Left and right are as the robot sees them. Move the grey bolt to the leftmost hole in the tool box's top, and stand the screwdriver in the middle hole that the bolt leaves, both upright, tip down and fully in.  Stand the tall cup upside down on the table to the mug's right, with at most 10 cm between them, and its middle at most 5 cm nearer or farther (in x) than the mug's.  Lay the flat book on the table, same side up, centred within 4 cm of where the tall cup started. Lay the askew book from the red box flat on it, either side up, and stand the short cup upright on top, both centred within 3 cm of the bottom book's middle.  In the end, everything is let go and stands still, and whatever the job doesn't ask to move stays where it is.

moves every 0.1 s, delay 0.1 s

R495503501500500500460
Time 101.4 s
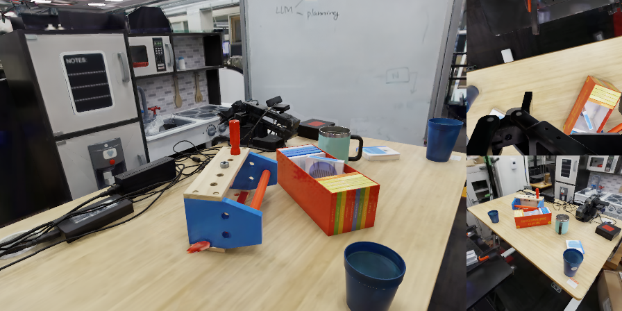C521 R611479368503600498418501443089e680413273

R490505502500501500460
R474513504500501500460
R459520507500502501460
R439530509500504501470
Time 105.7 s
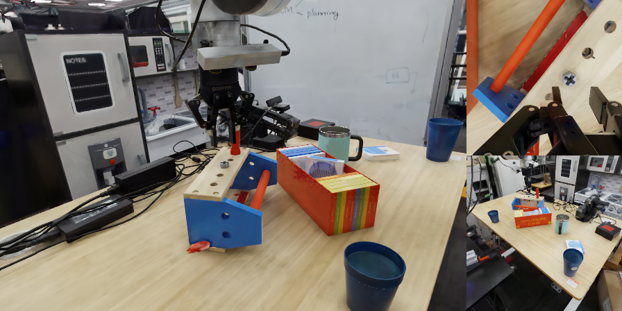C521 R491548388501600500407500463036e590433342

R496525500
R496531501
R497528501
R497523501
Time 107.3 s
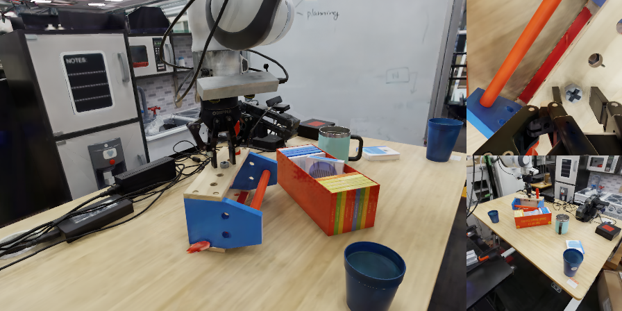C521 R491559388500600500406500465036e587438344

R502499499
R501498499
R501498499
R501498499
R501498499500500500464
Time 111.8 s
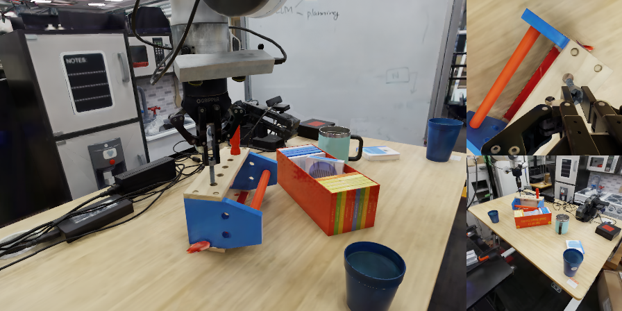C521 R486550369500600500406500466016e588430335

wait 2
R502500500
R502500500
R502500500
R502500500
hold
R502500499
hold
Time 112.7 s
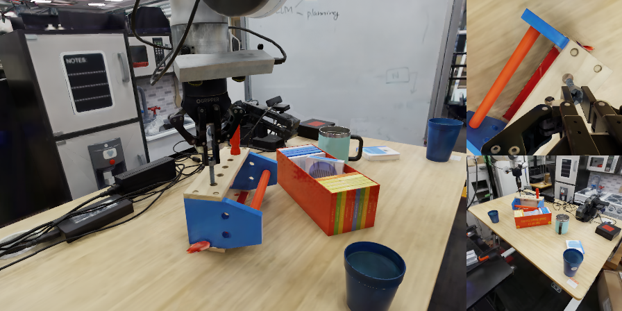C521 R486550369500600500406500466016e588431335

R500500499
hold
hold
R500500499
R500501499
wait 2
R500502500
R500502500
R500503500
R500505500
R499506500
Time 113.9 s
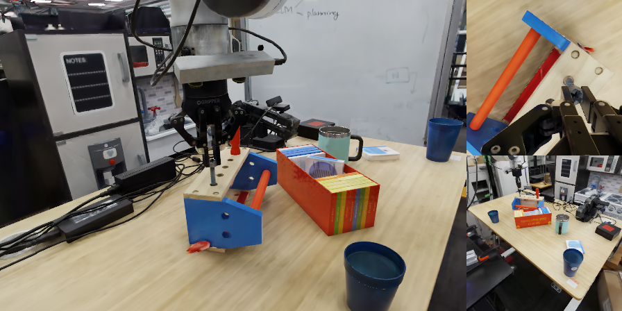C521 R487550368501600500406501466016e587431335

R499507500
R499507500
R498505501
R497503501
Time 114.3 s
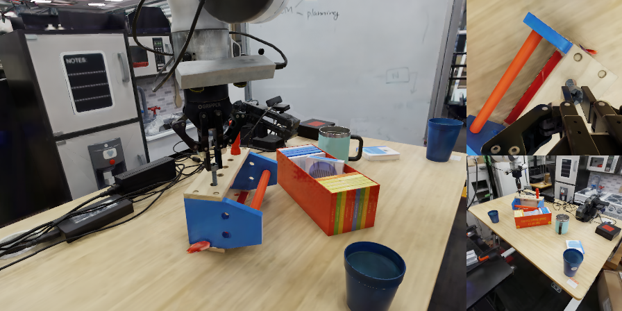C521 R487552368502600499406501466016e587431335

R497502501
R497501501
R497501501
R497501501
R497501501
R498501501
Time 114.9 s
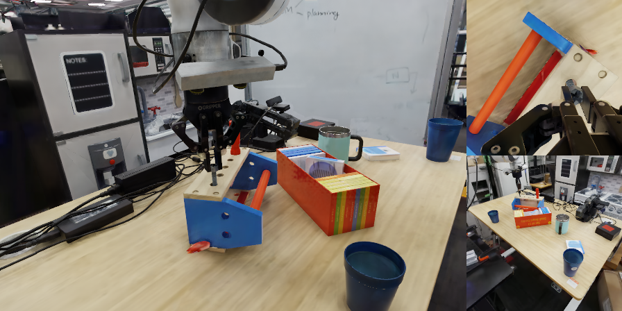C521 R487552368501600499406501466016e587432335

hold
hold
hold
hold
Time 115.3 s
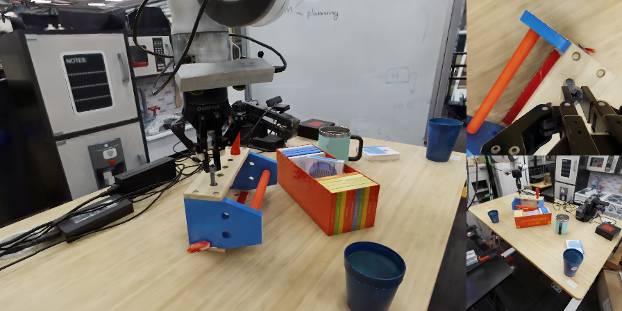C521 R486553368500600500406500466016e587432335

R500501500
R499503501
R499507501
R499511501
R499515501
R499517501
R500515501
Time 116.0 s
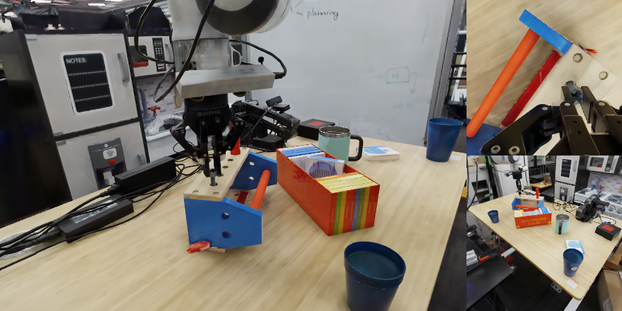C521 R487556368500600499406500466016e586433336

R500512500
R500506501
R499502501
hold
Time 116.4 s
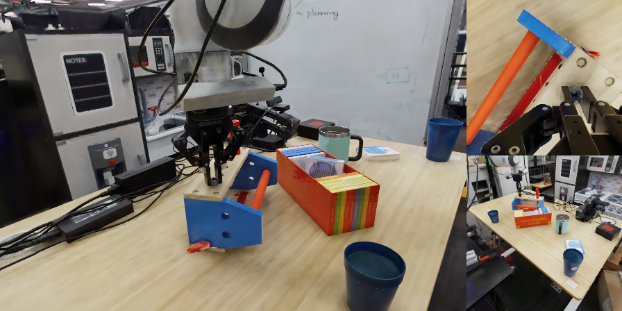C521 R487559368500600499406500466016e585435336

hold
hold
R499499501501500500532
R499499501501500500532
R500499501500500500532
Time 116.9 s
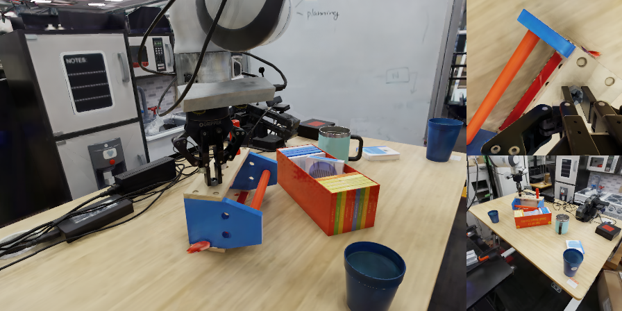C521 R487559368500600500406500466020e585435336

R500499500500500500523
R500493500500500500514
R501488500500500500505
R502475503500497500500
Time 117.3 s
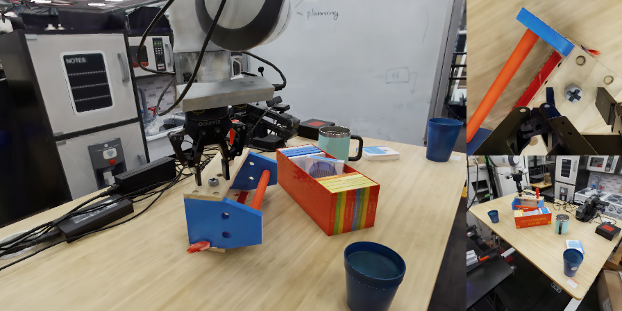C521 R486559369500600500406500466048e585434336

R504464505500495500500
R509446512499488499500
R514434518499482498500
R518424527498477497500
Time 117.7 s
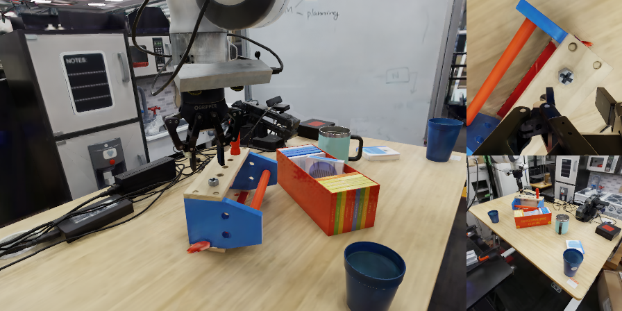C521 R484550371498600502408499462048e587431335

R521421532498473497500
R522433535497473497500
R522447537497474498500
R522472541497476498500
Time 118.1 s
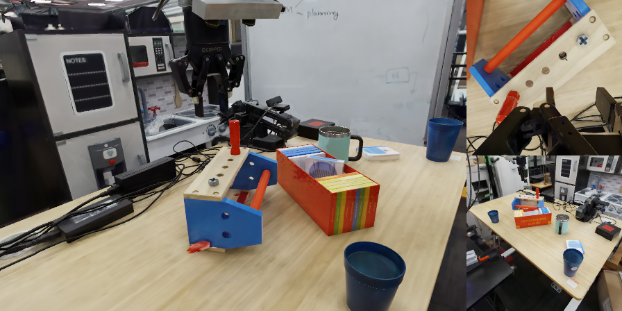C521 R488528382499600503418500442048e594425337

R521491545497476498500
R521510548497477498500
R519521549496476498500
R514530540496480498500
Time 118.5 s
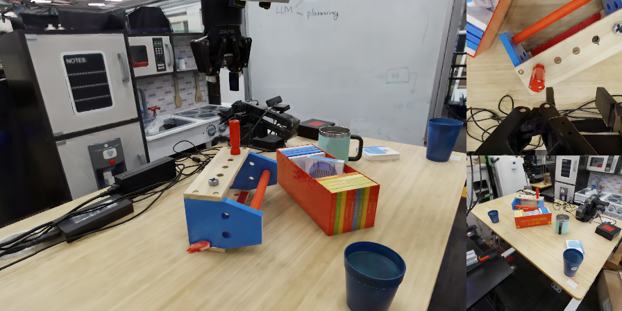C521 R494524397499600503432501427048e597424341

R508534531497483499500
R501530517497488499500
R496523507498491500500
R494513501498494501500
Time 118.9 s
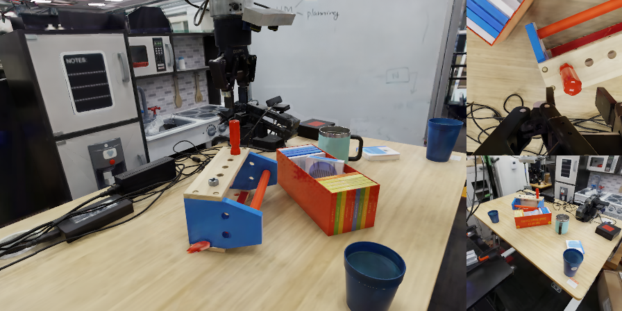C521 R499533407501600501442502419048e596429347

R494505499498495502500
R495500500498496502500
R496498500499496502500
R497499500499496501500
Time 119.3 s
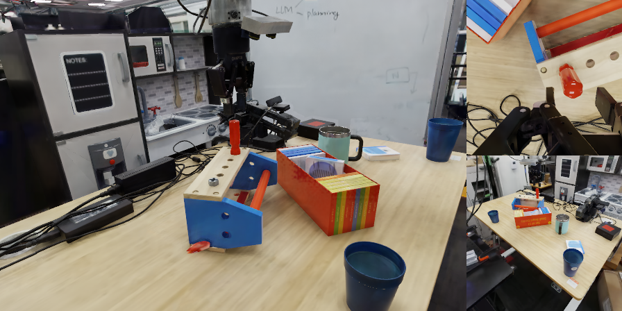C521 R498536407501600501443502418048e595431348

R498500500498496501500
R498500500498497501500
hold
hold
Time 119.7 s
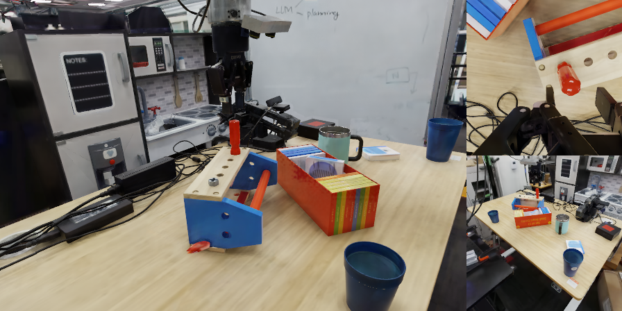C521 R497535407500600500445500416048e595431348

hold
hold
R500500498
hold
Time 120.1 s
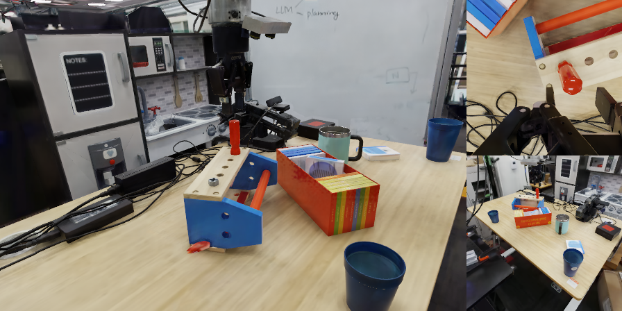C521 R497535408500600500446500416048e595432349

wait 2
R500502500
R498505500500501500500
R497512501500502500500
R495519501
R495527501500503500500
R495533501501503500500
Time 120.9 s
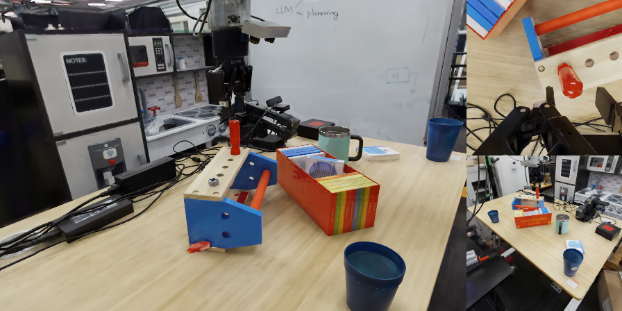C521 R497538407501600499446499416048e595433350

R496530501501503501500
R498525500502503501500
R498514501503503501500
R498506502503503501500
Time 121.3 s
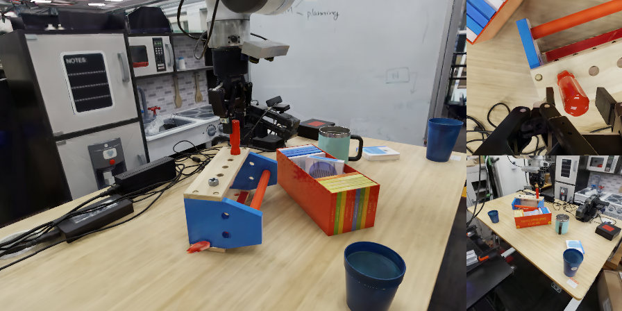C521 R497547407501600497446498416048e593437351

R499501502503503501500
R499499503503503501500
R500499503503503501500
R500500502503503501500
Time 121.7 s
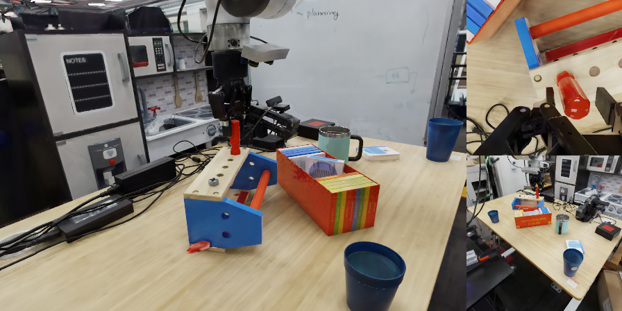C521 R497548407501600497446498416048e592438351

R501500501502502500500
R502500499
R503500499
R503499499
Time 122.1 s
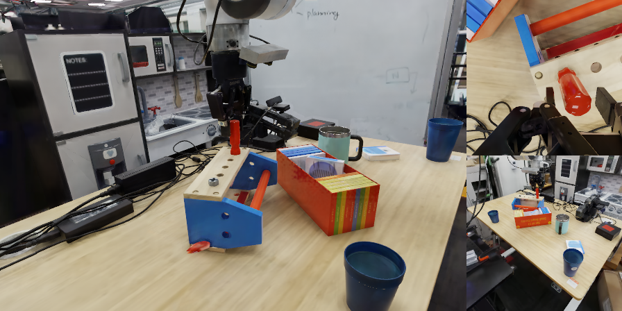C521 R496548407500600499444499417048e592438351

R503499500
R503498500
R502498500
R501498499
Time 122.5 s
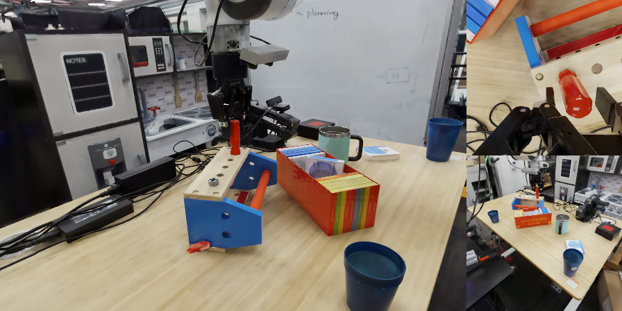C521 R496548407500600499444499417048e592437351

hold
hold
hold
hold
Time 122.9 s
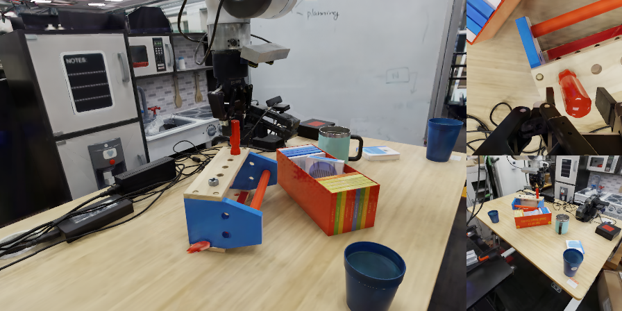C521 R497548407500600499444500417048e592437351

hold
R500500500500500500460
R500500500500500500460
R499500500500500500460
R499500500500500500464
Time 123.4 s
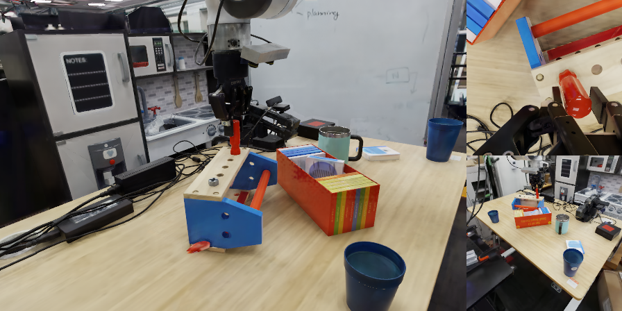C521 R497548407500600499444500417031e592437351

R499500500500500500474
R499500500500500500476
R501498499500500500476
R502497498500500500476
R503491497
R504486497
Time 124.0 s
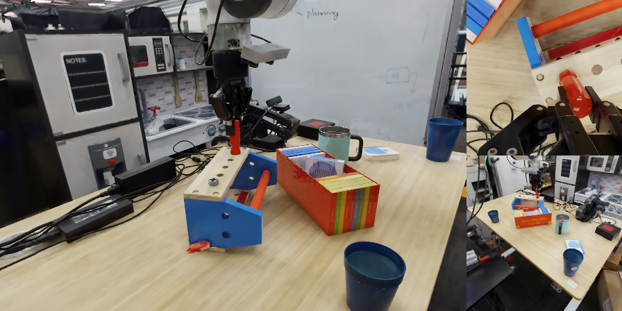C521 R497548407500600500444500417024e593436350

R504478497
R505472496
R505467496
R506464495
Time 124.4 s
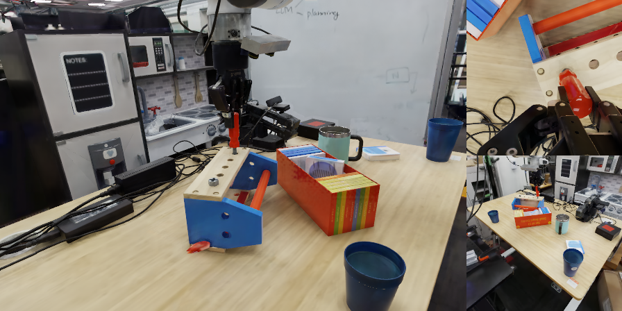C521 R497542407499600501444500417024e594434349

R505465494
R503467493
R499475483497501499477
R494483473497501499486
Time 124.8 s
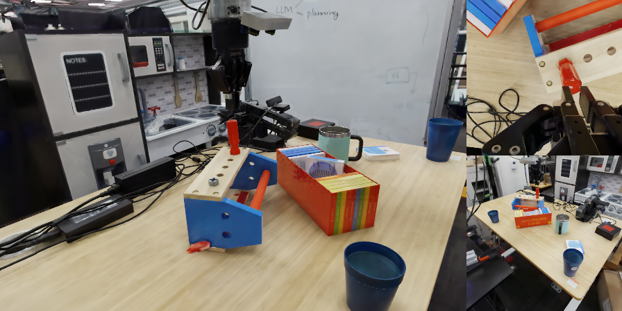C521 R497532407499600502444501417010e596430347

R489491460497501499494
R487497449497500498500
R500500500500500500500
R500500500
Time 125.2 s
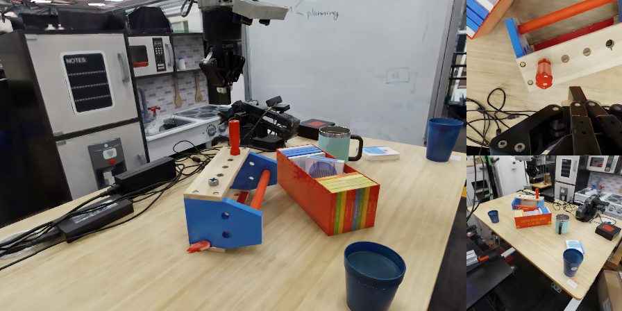C521 R493529398499600501444501417000e596428345

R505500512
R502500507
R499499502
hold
